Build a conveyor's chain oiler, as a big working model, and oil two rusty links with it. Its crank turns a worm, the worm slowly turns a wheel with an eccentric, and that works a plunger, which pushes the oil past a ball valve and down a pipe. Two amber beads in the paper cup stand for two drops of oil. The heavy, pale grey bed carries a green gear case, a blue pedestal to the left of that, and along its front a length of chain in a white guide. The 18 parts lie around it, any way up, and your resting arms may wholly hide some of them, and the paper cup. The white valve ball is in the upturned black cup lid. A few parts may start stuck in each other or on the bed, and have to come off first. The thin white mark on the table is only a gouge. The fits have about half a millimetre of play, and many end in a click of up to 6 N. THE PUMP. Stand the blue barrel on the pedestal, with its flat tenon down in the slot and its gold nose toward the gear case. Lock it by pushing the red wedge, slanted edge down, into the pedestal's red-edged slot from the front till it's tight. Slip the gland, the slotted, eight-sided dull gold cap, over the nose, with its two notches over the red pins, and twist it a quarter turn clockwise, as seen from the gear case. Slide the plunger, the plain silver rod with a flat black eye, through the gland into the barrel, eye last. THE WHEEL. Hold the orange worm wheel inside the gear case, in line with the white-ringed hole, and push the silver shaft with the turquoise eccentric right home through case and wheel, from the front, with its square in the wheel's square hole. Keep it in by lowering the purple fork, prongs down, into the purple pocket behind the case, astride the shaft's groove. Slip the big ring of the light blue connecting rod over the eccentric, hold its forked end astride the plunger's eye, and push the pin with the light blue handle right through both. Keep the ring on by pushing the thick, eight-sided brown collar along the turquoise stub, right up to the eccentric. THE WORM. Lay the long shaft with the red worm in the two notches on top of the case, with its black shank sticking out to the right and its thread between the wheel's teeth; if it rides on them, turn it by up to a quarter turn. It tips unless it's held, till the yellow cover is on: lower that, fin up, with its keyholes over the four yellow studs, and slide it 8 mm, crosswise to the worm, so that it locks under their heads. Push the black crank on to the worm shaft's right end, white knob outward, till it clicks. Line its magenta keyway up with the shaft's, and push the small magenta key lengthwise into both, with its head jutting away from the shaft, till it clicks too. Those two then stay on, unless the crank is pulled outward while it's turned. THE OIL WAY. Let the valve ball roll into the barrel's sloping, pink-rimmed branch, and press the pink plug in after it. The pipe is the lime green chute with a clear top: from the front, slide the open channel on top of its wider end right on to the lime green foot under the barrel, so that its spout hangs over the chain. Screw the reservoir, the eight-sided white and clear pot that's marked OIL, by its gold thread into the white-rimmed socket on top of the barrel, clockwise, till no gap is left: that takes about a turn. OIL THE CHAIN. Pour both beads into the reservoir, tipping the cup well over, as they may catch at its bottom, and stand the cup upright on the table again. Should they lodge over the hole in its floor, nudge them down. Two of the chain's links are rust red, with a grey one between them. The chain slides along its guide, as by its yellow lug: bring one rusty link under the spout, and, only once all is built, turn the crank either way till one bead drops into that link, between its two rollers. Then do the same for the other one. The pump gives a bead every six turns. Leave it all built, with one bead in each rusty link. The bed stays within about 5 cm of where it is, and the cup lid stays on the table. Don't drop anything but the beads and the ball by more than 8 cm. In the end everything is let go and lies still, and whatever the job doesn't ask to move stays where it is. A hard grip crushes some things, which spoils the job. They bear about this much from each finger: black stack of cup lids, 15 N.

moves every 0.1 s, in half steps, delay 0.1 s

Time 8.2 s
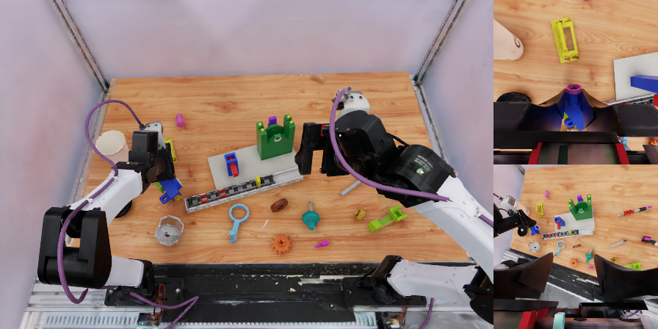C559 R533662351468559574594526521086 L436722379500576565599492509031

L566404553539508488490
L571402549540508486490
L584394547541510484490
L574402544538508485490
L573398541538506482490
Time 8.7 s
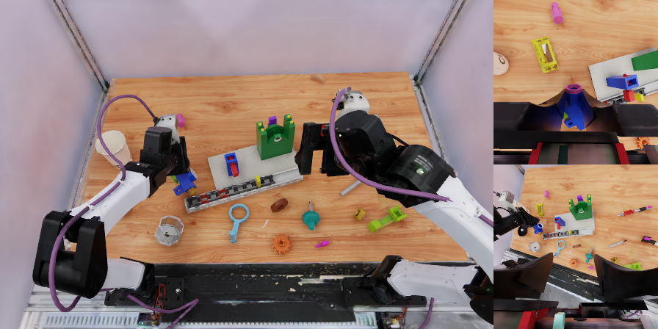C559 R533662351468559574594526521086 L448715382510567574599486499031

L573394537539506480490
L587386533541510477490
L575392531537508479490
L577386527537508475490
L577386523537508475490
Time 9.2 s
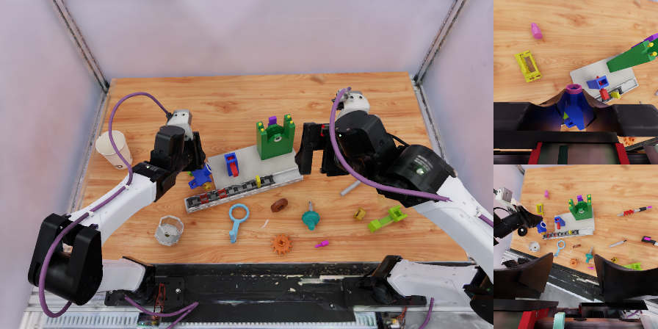C559 R533662351468559574594526521086 L460708383521557579597480489031

L588380515539512472490
L576386515535510474490
L575384513535508471490
L577380507535510471490
L588374499535512467490
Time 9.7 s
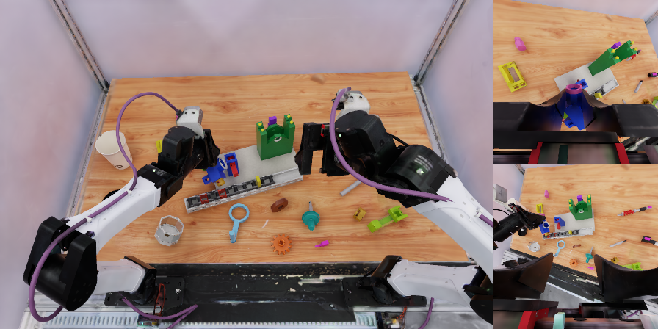C559 R533662351468559574594526521086 L473700382532546582594474478031

L575380501533510470490
R487506495508496502500 L573376497533510466490
R475512491518494505500 L573374493534510464490
R466516488525490509500 L582370482533512461490
R469498494525494512500 L571380485530510464490
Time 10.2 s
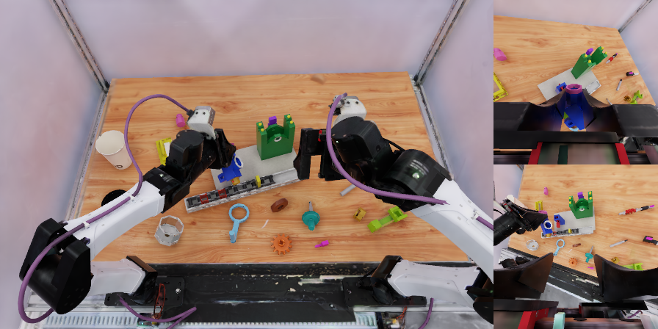C559 R532666349466559573594524523086 L484692378544536583589467467031

R469484501531496518500 L567384478528510463490
R464484503535498520500 L563384474526512462490
R459496495535496520500 L572380462528516458490
R469488498529498518500 L560390467525512464490
R467488497532498525463 L559408457523514460490
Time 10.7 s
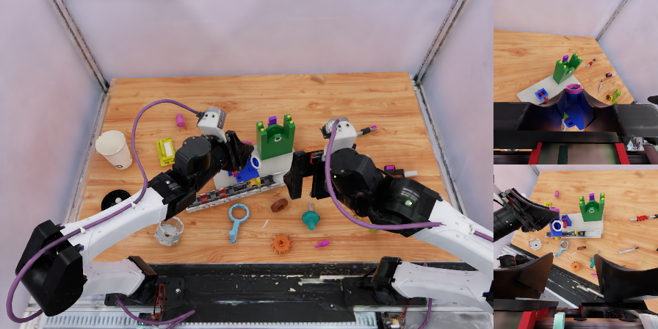C559 R526672344457546578590527534086 L497681371557520580579459454031

R464492494534498529463 L559428448522516457490
R464500487533496528473 L554440445519516458490
R463500484531496534500 L538446462517510466490
R465494489531500538500 L519438483514504471490
R467498489528500539500 L508436498512498475490
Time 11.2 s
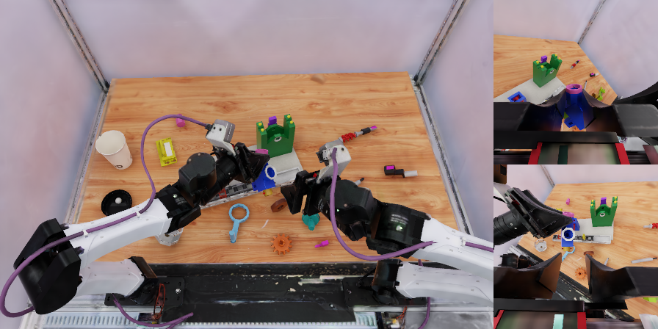C559 R521678341449531580585531542049 L505679364566510575570454445031

R469488501524500534500 L505446498509498480490
R473476515519502531500 L504454498507498483490
R477472521517502528500 L505458496506500485490
R480478519514502524500 L505460496506500485490
R482486515512500519500 L505466496506500490490
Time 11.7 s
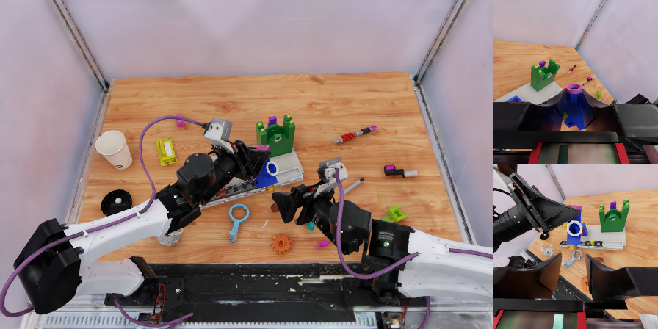C559 R516681340444515581579539547049 L505675364565504576567451445031

R483488513510498515500 L502476497504500493490
R483490513510498515500 L501488498
R483492513508498514500 L502496501
R484492507507496511500
R489484503506496510500
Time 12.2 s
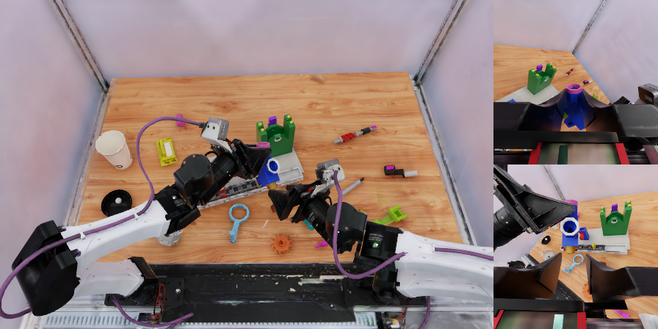C559 R514684343444510583578542547049 L506672364565500576565450444031

R493480501507498508500
R495484502504498505500
R497488501
R497492501
R497492501
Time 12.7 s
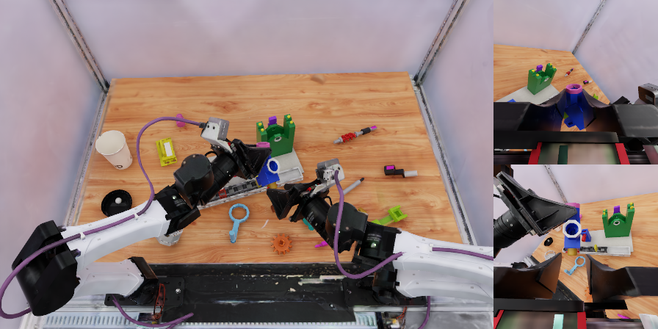C559 R513683343444507582576543548049 L506672364565500576565450444031

R497492501
R499496502
hold
L500504500
L500506500
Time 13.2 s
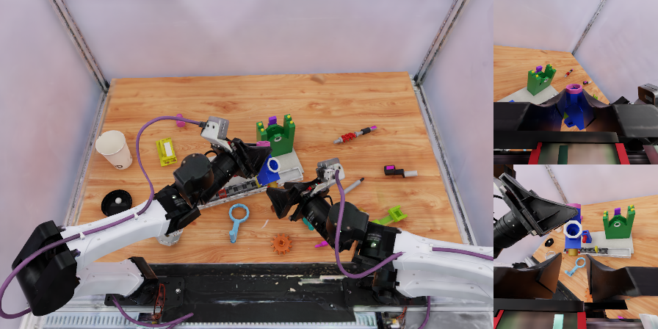C559 R513682343443506582575543549049 L506671364565499576565449443031

L500506500
L500506500
L500506500
L500506500
L500504500
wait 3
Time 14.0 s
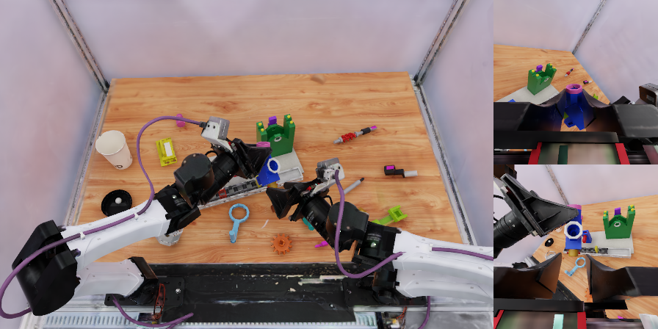C559 R513682343443506582575543549049 L506671364565500576565450444031

hold
R493500508
R487500518
R483498522
R481488521
R479476516502496508500
R486464513503498511500
R486462513503498511500
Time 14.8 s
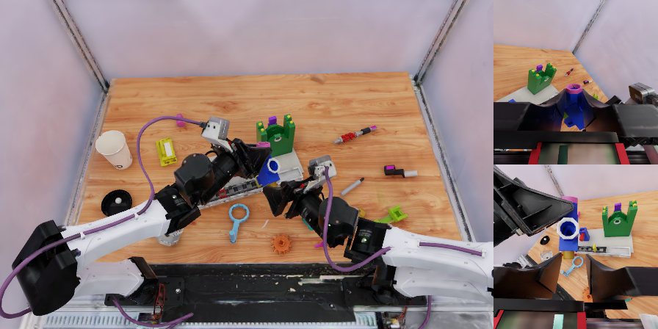C559 R511687346443510582577541548049 L506672364565500576566450444031

R485462514503500511500
R483464518503500511500
R483462518505500512500
R488458514505500512500
R491458508505500512500 L506498494
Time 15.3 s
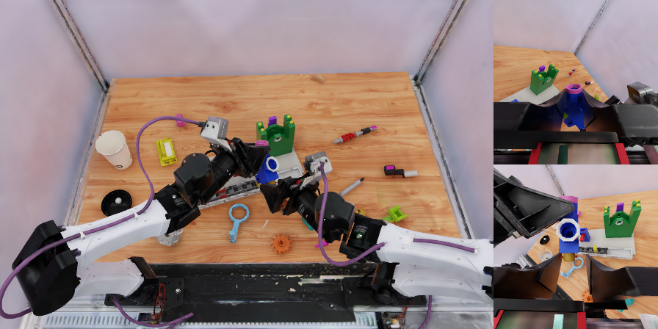C559 R509687348442512581577541549049 L505672365563500577567451445031

R492456507505502512500 L507498492
R492456507505502512500 L507498492
R493456508505502512500 L507498492
R492456507505502512500 L507498492
R493458505507502513500 L507500492
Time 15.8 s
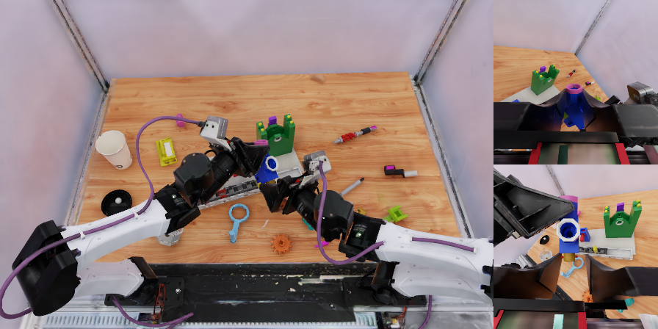C559 R509687349442512581577541549049 L504671365563500578568451445031

R493462505507500513500 L508502491
R496474502503500511500 L504506493
R505516498 L492506507
R505528496495500493500 L489508512501494503490
R505530496495500493500 L489506512501494503490
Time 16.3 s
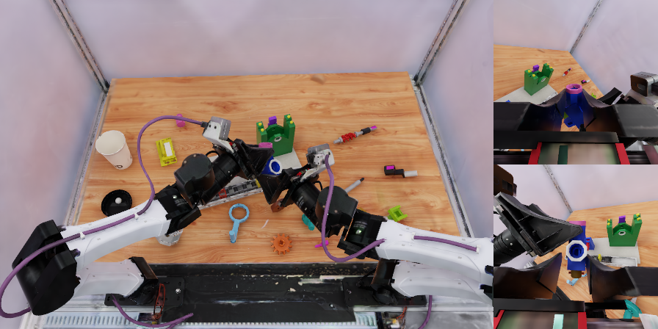C559 R507678350443503582574545550049 L507671363567499574563449442031

R505530496495500493500 L490506510501494503490
R505528496495500493500 L492508507501494503490
R505528496495498493500 L492508507501494503490
R505528496495498493500 L493506505
R505524496497500494500 L495506504
R502516497 L495506504
R501506498 L496506502
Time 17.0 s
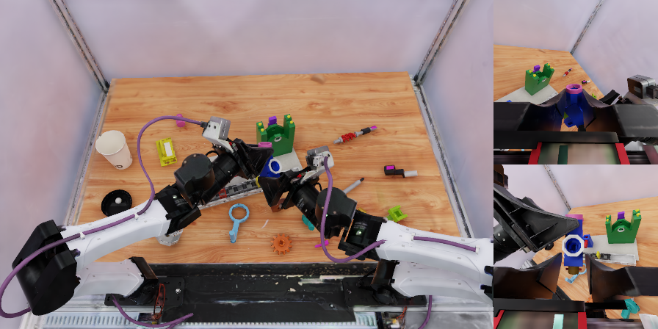C559 R508681350443506582575544549049 L507671363566499575564449443031

L497506501
L497506501
L500506500
hold
hold
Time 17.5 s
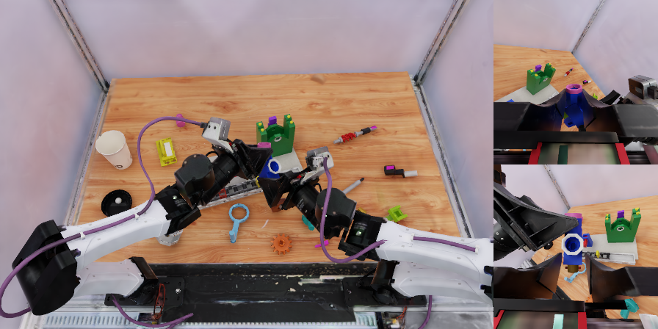C559 R508682350443507582575544549049 L506671363566500575565450443031

hold
R495498504
R492498509
R492498509
R489496512
R487490515
R487486515
R487482511
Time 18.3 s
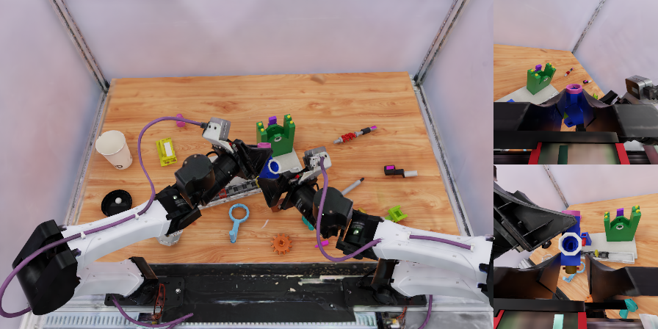C559 R508685351444509582577543548049 L506672363566500575565450443031

R489474507505498507500
R490470506505498507500
R492472507505498507500
R492474507503498506460
R492474507504500505460
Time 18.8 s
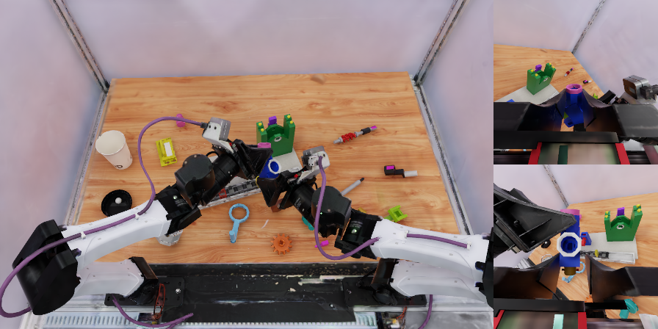C559 R507685351443509581576543549044 L506672363566500575565450443031

R493478505504500505462
R499480506502502504467
R500482504502502504467
R498482503502502504467
R499484502
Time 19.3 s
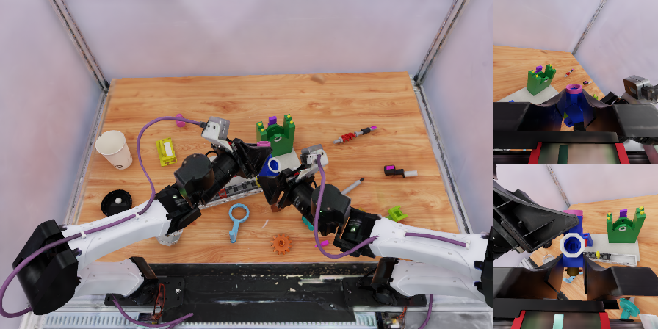C559 R506684352442509581575543550034 L506671364565499576565450443031

R499486502
R499488502 L499506497
R499488502 L499506497
R499488502 L499506497
R500488500 L498506499
R500490500 L498506499
R500490500 L498506499
R501490503 L498506499
R501490503 L498506499
R501490503 L498506499
R501490503 L498506499
R502490501 L501506498
R502492501 L501506498
R502492501 L501506498
R502492501 L500506500
R502492501 L501506498
R502492501 L501506498
R502492501 L501506498
R502492501 L500506500
R502492501 L500506500
R502492501 L500506500499502502515
R502492501 L500506500499502502515
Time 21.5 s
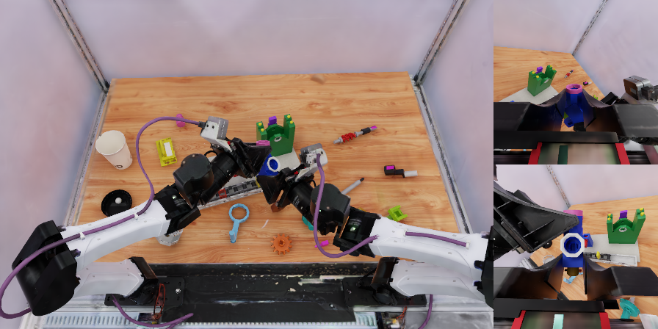C559 R506683352442508581575542550034 L506670364565498576565450443031

R502492501 L501506498499502502514
L505502496
R500504500 L504502498
L504502498
L504502498
R498504499 L486488492
R498504499 L468476487
L454462481
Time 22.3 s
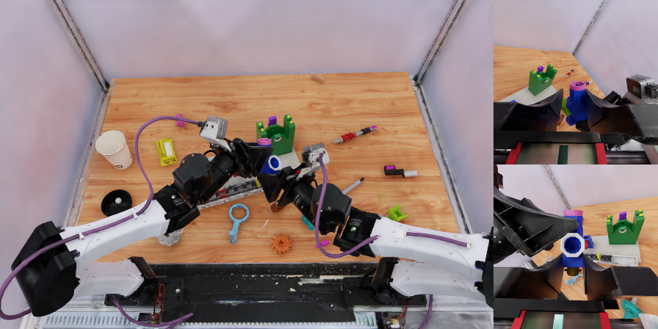C559 R506681352443506582575545549034 L505671364565500576566450444045

R498508499 L446454478
R499520497498498492490 L458464490
R500534496495498488490 L474474501501494498500
R500538496493498487490 L489480507504494498500
R500538496493496487490 L496476511506494494500
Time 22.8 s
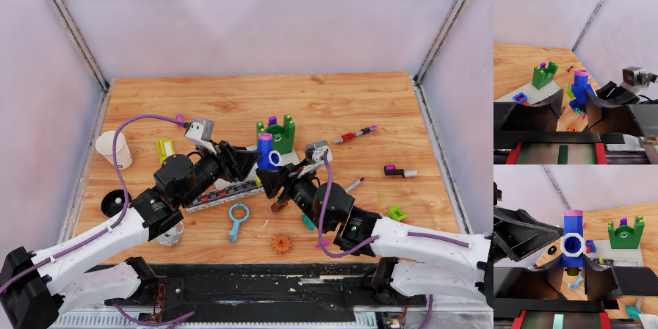C559 R506677353443501582573547550034 L498668359567504574566450443045

R500536496493496487490 L495464513509494492500
R500534496495496488490 L494460515510494490500
R500530496496498491490 L497460514510494490500
R498522495497498494490 L498462512510494490500
R498520496498498495490 L499464511509496492500
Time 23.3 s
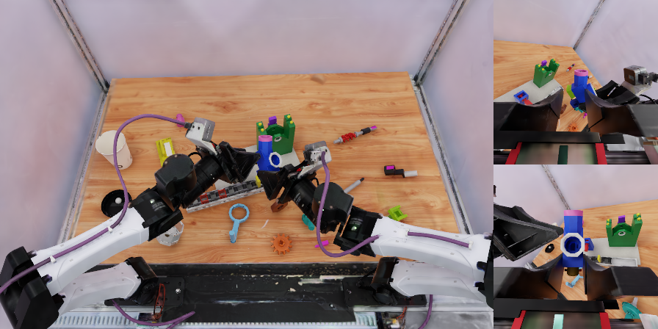C559 R507679353443505582575545549034 L498669359567505574566450444045

R498518496 L498470508507498492500
R499514497 L497476505505498496500
R499510497 L498486503
L500496500
hold
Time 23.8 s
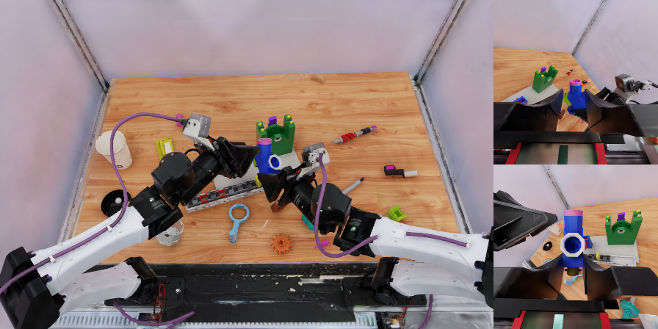C559 R507682352443507582576543549034 L498664360566499575565449443045

L501504498
R500496500 L501504498
R500496500 L501504498
R500496500 L501504498
R500496500 L501504498
R500496500 L500504500
R500496500
R500496500 L500504500
R500496500 L501504498
L501506498
L498504499
hold
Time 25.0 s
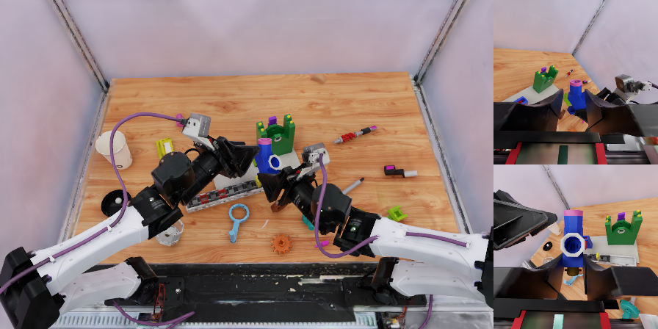C559 R507682352443507582576543549034 L498664360565499576565450443045

hold
hold
hold
hold
R515488513502498485490
R533478528505496471490
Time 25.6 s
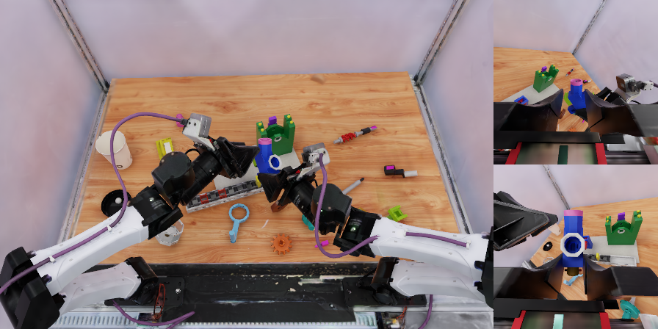C559 R507682352443507582576543549034 L497665360565500576565450443045

R548466536506492457490
R556448539509490452490
R556446527506484448490
R557460516504480445490
R558472512498476442490 L505526507486494504500
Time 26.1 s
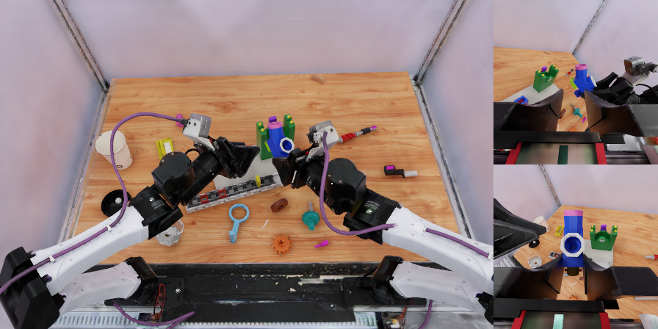C559 R517675360445515582583524551034 L497665360565500576565450443045

R560476508494474441490 L512552516474486509500
R552476513491470442490 L515578522463478513500
R544478520488468445490 L518598521454474516500
R520496539485466450490 L508602518454472516487
R502512554481466457490 L500596516459470516487
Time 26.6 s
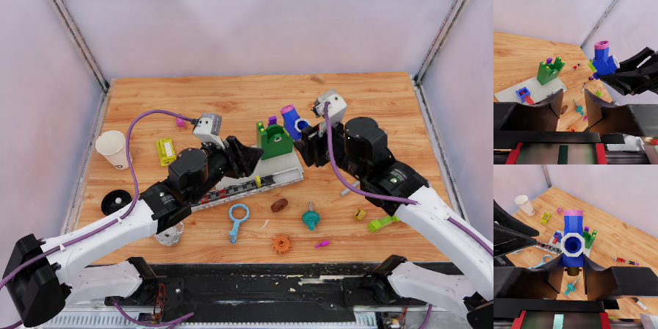C559 R528667368444533576581499559034 L500674363558516580573448456044

R490516550482468467490 L496576511467472514490
R480522551484474475490 L495570509472474514500
R475520552488478484490 L493570505473472515500
R470514557493482489490 L490570506475472516500
R479504541494486494490 L486582504475468520500
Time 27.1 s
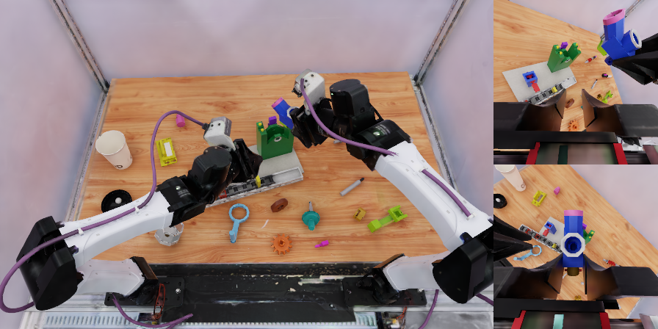C559 R526673380443551564570491570034 L500687365544535583584450477033

R491492520498492496490 L482590504475464525500
R497478501500494500490 L474592501476460530500
R499470497 L468594500479456534500
R499472497 L458588501486456538500
R499476497 L452584500491454541500
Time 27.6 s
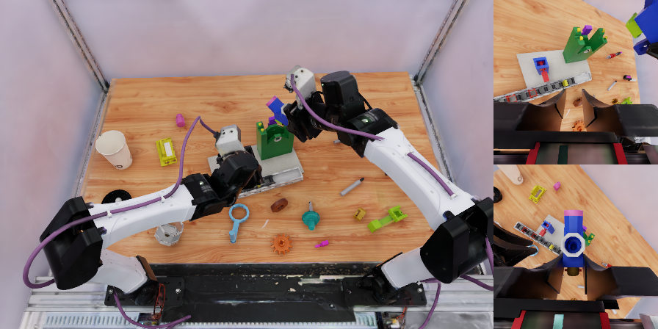C559 R524676384442555560567490573034 L498703366519553583594465501033

R499478497 L446576502496456544500
R501488498 L446564502500460544500
L451546502505468535500
L453534506507474529500
L458526509507480525500
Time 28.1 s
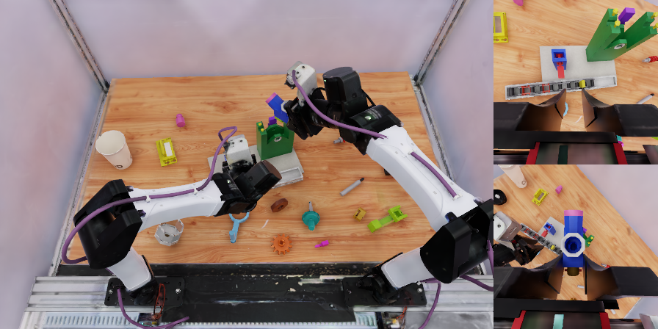C559 R524673384441554560567491574034 L493713367494557582597485518033

L465522513507484520500
L470522513507486520500
L470520513506486517500
L472518514506486517500
L472518514507488516500
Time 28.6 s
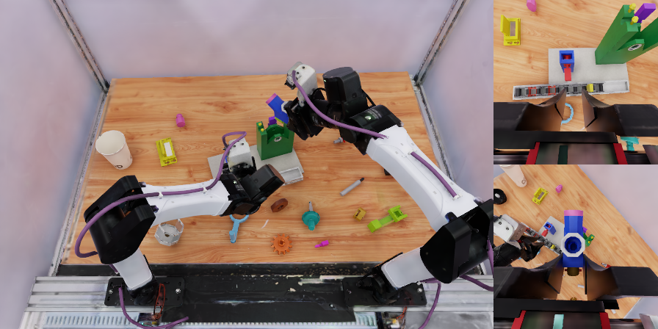C559 R524674384441554560567491574034 L490717368485554583597493523033

L472516514507488516500
L474512510507488513500
L476510510505490512500
L480508507504492509500
L483506506503492506500
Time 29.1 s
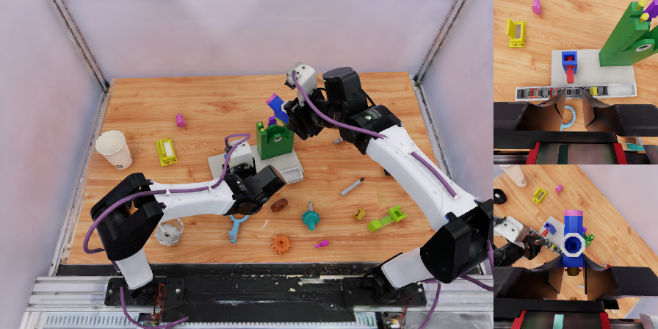C559 R524674384441554560567491574034 L488718369480552583597497525033

L483504506503492506500
L484504505503492506500
L485506503503494506500
L487504499502496505500
L491504500
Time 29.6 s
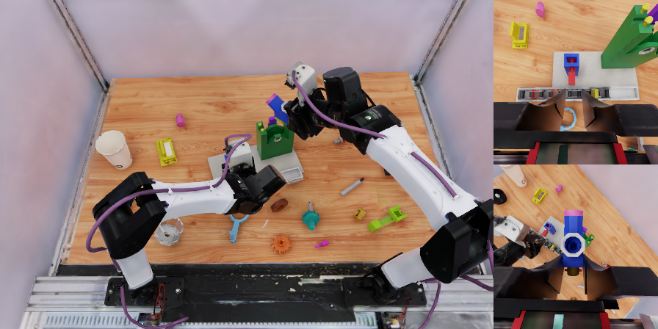C559 R524674384441554560567491574034 L487719370477550584596498527033

L492504498
L495504497
L498504496
L498504496
L499504497
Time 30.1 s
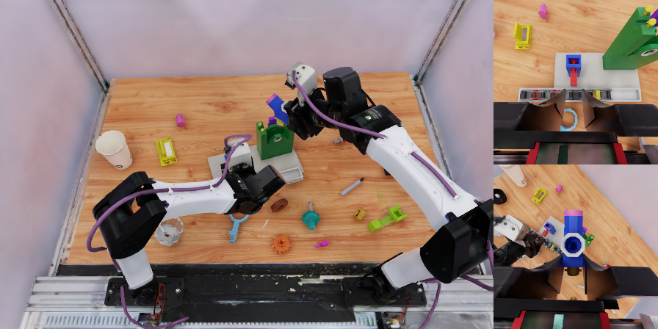C559 R524674384441554560567491574034 L486718370476549584596499528033

L499504497
L499504497
L499504497
L499504497
L499504497
L499504497
L499504497
L499504497
L497510510
L495514520498500499500
L493516528
L498512524
L505512519
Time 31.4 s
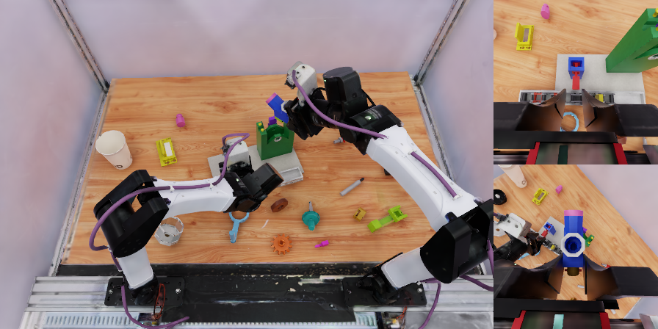C559 R524673384441554560567491574034 L484720373474549583595500530033

L509510517498506496500
L509512517498506496500
L505514519
L505514519
L507514520
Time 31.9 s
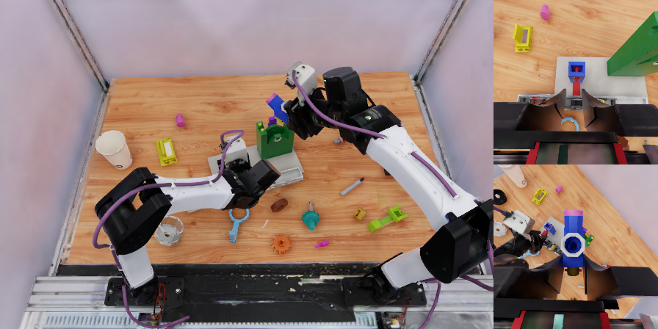C559 R524673384441554560567491574034 L483721376474549583595500530033

L508512514
L510508510
L511504504
L510504503
L510504503498504496468
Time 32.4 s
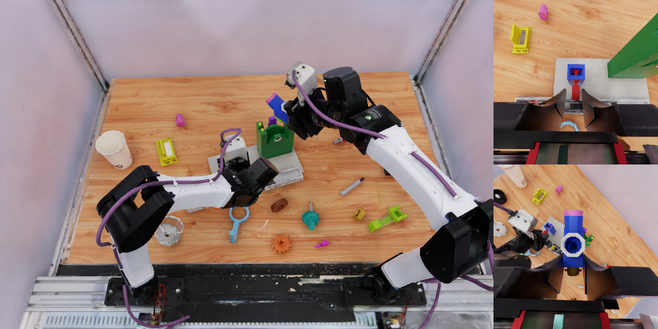C559 R524673384441554560567491574034 L483723377474549583595500530033

L510504503498504496468
L508502502499502497479
L502502501498502499486
L502502501498502499486
L502502501498500499486
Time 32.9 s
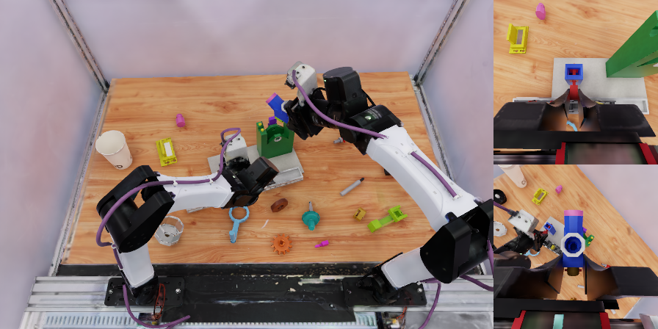C559 R524673384441554560567491574034 L484723378476550583596499529015

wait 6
L505504491
L508506486497502498490
L508506482
L505506482
L507508476494502499490
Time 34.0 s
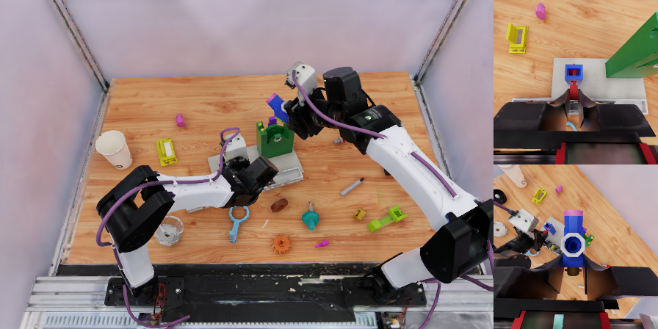C559 R524673384441554560567491574034 L484723378476550583596498529015

L507510472493502501490
L510512466490502501490
L509510468492502502490
L509510468493502501490
L509510468493504501490
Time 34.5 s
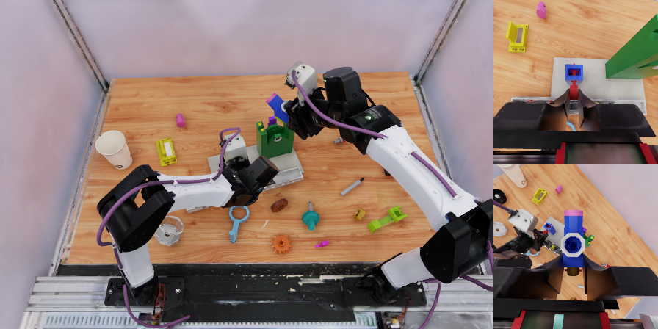C559 R524673384441554560567491574034 L484723378475550583595497530015

L509510468493504501490
L509510468493504501490
L509510468493504501490
L508510470492504502490
L508510470494504503490
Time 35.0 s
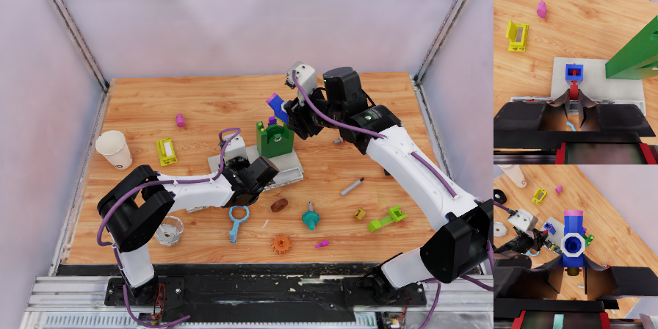C559 R524673384441554560567491574034 L484723378475550583595496531015

L508510470494506503490
L508508470494506503490
L508510470494506503490
L508510470494506503490
L508510470494506503490
L508510470494506503490
L508510470494506503490
L508510470494506503490
L501504478493498501490
L497498485492492498490
L496502482490496497490
L496508479489502496490
L498512478493508496490
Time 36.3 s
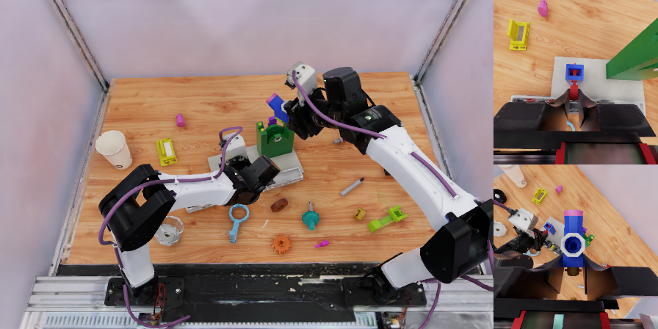C559 R524673384441554560567491574034 L484723378474551582594496533015

L504514477497512498490
L507514476498510499490
L511514476501508503490
L512510475500502504490
L512506475500498504490
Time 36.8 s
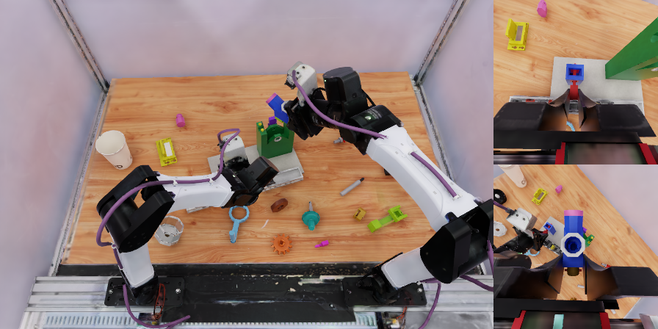C559 R524673384441554560567491574034 L484723378475550583595494532015

L509506473495496502490
L504502472489494499490
L502504469485498494490
L498506467482502495490
L504510468489506496490
